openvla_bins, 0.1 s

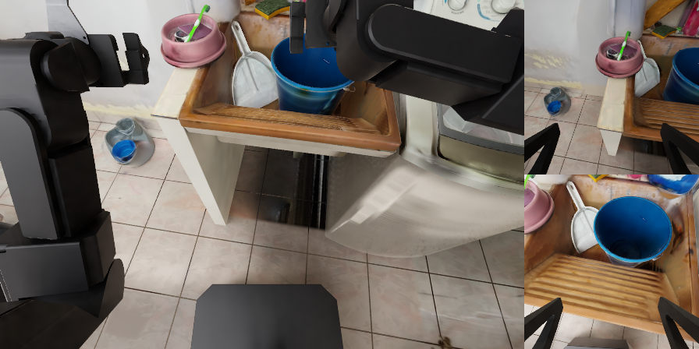R 110 -243 417, -4 -26 96, 100 -5 3, 93. L -248 -200 392, 0 -53 85, 100 1 1, 100. Base. Camera 742, 0 -49 -87

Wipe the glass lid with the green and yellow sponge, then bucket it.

128 128 128 128 128 128 238 128 128 128 128 128 128 253 132 127 129
